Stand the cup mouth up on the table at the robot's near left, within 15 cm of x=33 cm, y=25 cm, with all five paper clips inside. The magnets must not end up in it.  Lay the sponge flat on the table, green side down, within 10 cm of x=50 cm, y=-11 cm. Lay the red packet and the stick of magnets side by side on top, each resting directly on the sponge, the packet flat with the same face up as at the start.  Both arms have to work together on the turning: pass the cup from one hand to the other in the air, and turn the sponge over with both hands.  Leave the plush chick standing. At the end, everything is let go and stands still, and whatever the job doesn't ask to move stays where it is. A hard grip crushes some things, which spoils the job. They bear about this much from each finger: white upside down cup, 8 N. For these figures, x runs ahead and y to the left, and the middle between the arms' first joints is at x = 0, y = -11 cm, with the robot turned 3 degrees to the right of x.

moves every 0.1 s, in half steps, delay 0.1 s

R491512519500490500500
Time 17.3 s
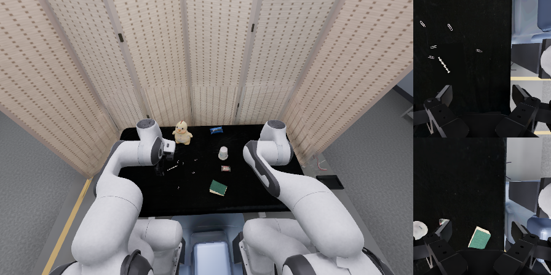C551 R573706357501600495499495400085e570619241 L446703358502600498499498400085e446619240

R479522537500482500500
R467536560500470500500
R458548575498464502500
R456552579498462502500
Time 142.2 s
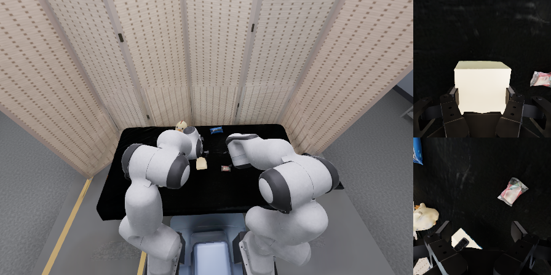C551 R539745396459584536535550421085e567614297 L496759402516599501599484503058e463623316

R516532505475526486500 L508602533500498530490
R514528499483518491500 L506576533502500522490
R520532498479524488500 L507546535505502514490
R522532496477524486500 L509520535507504509490
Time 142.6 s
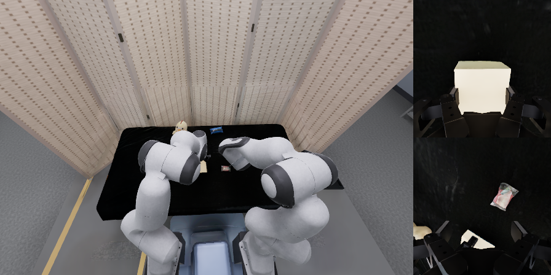C551 R540748398469590530528538412085e569614301 L496772402503600497600497507058e471629323

R522532496477524484500 L510506531508506505490
R523536494473528482500 L510500527508506505490
R525540492469534482500 L510500523508506505490
R525540490467534482473 L511504519506506502490
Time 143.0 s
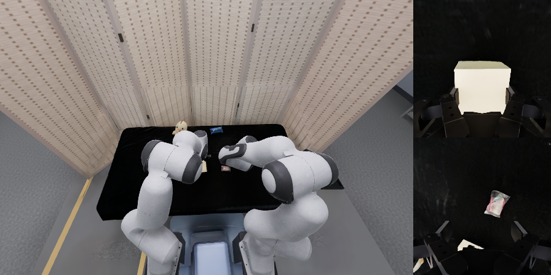C551 R543751398480595523520526406085e570615303 L496773405501600498600499507058e472631324

R524536496469532482473 L509506513504504502490
R522530502473528484476 L504506506
R516524505481520491485 L500504504
R514522505483518491494
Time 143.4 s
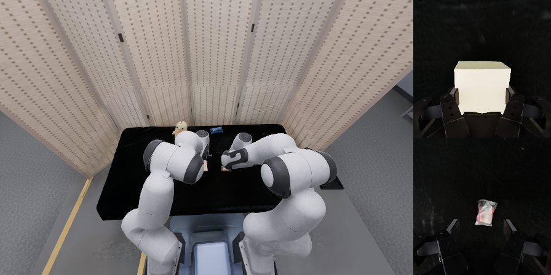C551 R546756396491599512507512401061e571616307 L497774406500600500600500504058e474632325

R516524503481516491500
R518524503479518486500
R520526505479518486500
R516522505485514489500
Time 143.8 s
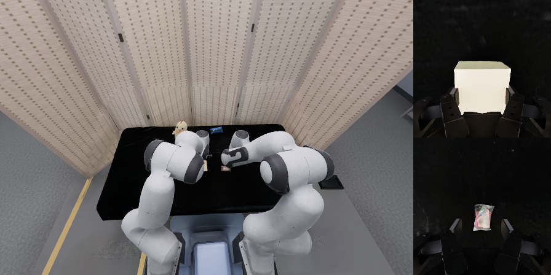C551 R547758396496600504499504400058e571618310 L497774407500600501600500505058e474632325

R514518505488510493500
R512514503492506495500
R512510503494502496500
R512508503496502496500
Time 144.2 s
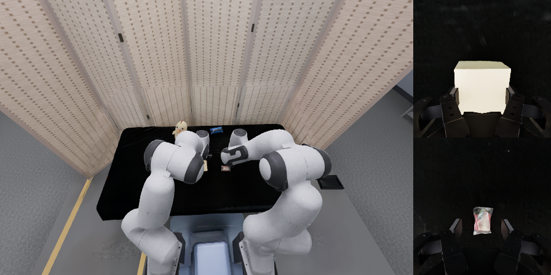C551 R548759397498600501494501400058e572619312 L497774407500600501600500505058e474632325

R512506501496500494500
R510506501
R506504500
hold
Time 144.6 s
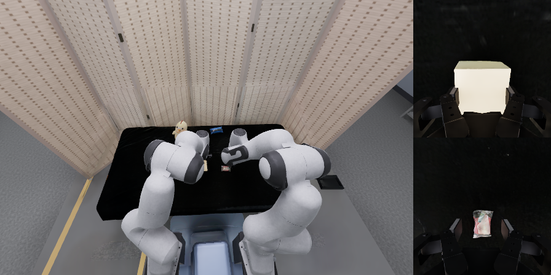C551 R549760397500600499494499400058e572619313 L497774407500600501600500505057e474632325

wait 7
L498500496
L498500496
L498500496
L498500496
L498500496
hold
hold
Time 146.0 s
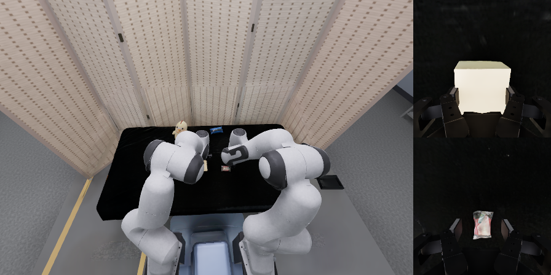C551 R549760397500600499494499400058e572620314 L497774407500600501600500505057e474632325

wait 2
L500506500
L500512500
L500518500
L502522502
L502520504
L504520506
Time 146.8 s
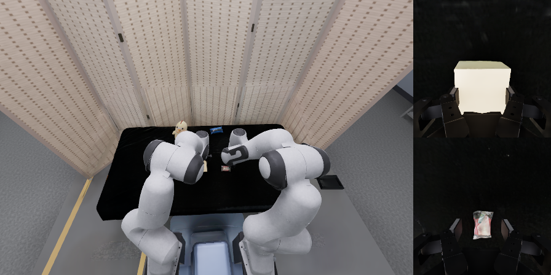C551 R549760397500600499494499400058e572620314 L497774406499600500600501505057e474632325

L503518508502500498528
L503518510502500498528
L503518510502500498528
L503518510502500498521
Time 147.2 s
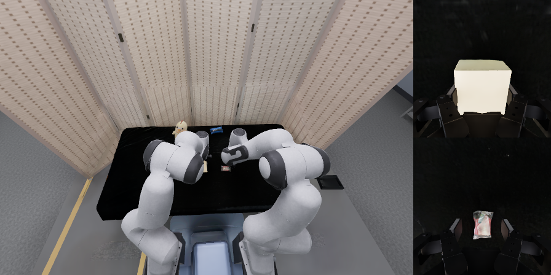C551 R549760397500600499494499400058e572620314 L497775405499600500600501505068e474632325

L503516510502500498513
L503512510502500498505
L503480508
L505448508
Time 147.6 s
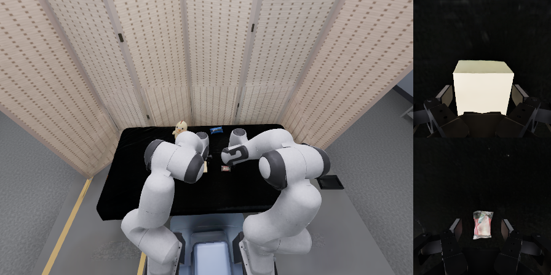C551 R549760397500600499494499400058e572620314 L496777406500600501600500505085e474633326

L484426503500512500500
L458412493498524500500
L449422484496524502500
L422442474496534504500
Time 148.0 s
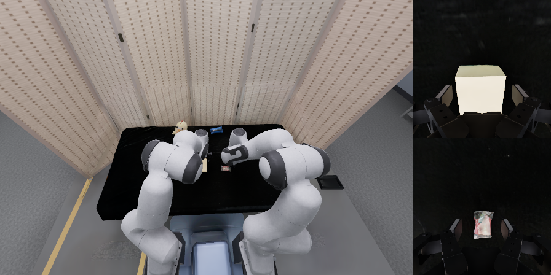C551 R549760397500600499494499400058e572620314 L496770409501600503600499500085e472630324

L404462465496544504500
L420478464496538504500
L415482462496540504500
L414484464498546504500
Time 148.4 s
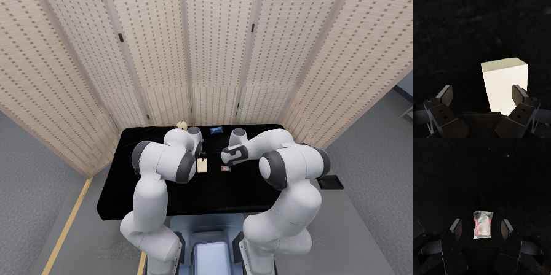C551 R549760397500600499494499400058e572620314 L485767408501600502599499484085e466627322

L432482469498538502500
L426482470500542502500
L420482470500546500500
L436482471500540500500
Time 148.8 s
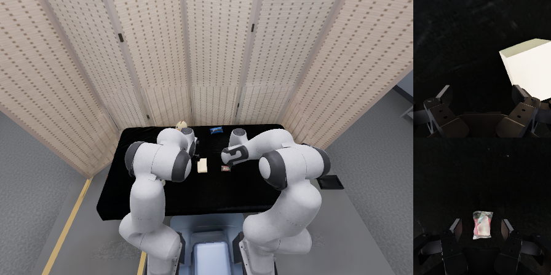C551 R549760397500600499494499400058e572619313 L474767405500600500594500466085e462625321

R488512501 L428482471500542500500
R476522500 L422482470502548500500
R474524500 L440482473502540502500
R464536501 L430486471500542502460
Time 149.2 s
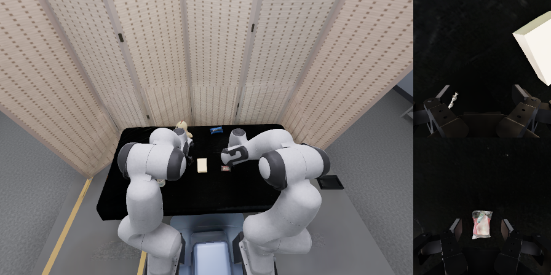C551 R548760396501600499494499400058e571620314 L463766404501600500586499449085e457624320

R458546505 L426488470500546502460
R465544507 L442488474500538500460
R463548509500502504500 L440492473500538500460
R465546513 L446494474502540500468
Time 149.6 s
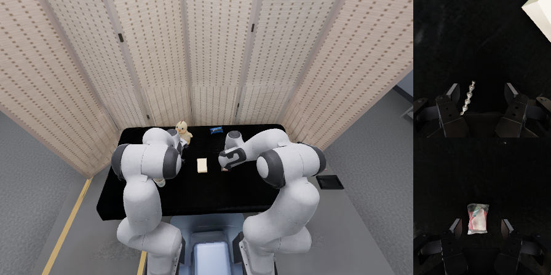C551 R544764395502600498495499400058e570621316 L453767402501600500575499434060e453623320

R465544517 L450496474502540500476
R470536520 L464494477500530500485
R478528520 L472496478500526502494
R488522521 L479500482500524502500
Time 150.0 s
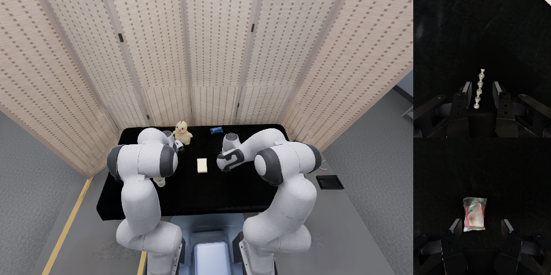C551 R540768394501600498494498400058e569623319 L446768401501600500564500423032e450623320

R492518521 L481502483500522502500
R492516521 L481506483500520500500
R493514518 L479508484500520502500
R493512512 L479510486500518502500
